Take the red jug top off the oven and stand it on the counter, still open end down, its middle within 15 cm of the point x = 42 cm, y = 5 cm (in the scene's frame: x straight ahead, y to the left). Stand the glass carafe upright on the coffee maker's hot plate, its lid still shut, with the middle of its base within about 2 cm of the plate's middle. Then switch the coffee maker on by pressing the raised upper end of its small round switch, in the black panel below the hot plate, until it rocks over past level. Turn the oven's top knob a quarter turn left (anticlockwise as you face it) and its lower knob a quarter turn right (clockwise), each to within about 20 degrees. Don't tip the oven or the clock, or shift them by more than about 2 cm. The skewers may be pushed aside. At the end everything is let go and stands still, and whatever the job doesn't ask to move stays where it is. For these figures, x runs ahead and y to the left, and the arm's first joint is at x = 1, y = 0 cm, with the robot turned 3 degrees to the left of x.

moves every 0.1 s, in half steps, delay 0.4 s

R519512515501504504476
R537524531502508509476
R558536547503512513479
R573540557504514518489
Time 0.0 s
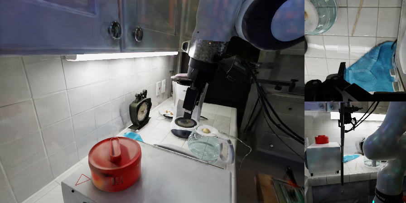C519 R533548358495598520453515413084e655481320

R581542559503514519500
R566528541504510516500
R567530537504510516500
R568532539504510518500
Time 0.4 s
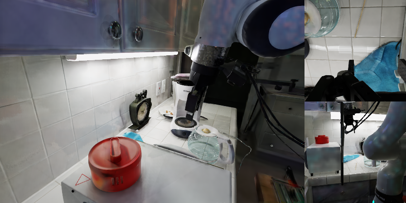C519 R537552362493598520450514415061e658482319

R576538550503512519500
R562528540502508515500
R565530534505508514500
R571534530504508516500
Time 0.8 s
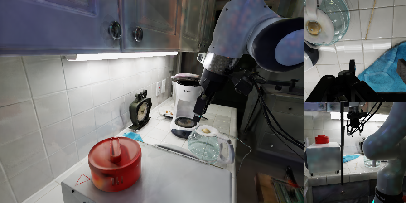C519 R545557369488597521444511418060e667484316

R578540534506510516500
R588544528506510516500
R594546521506508516500
R597546516506508516500
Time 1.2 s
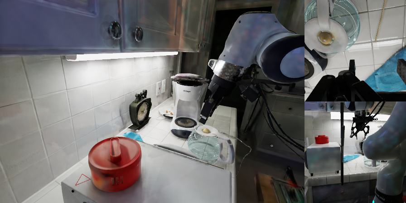C519 R554562375483596522438507422060e674486312

R574530510507504512500
R568526508508504510500
R561524506508502510500
R558524508508502510500
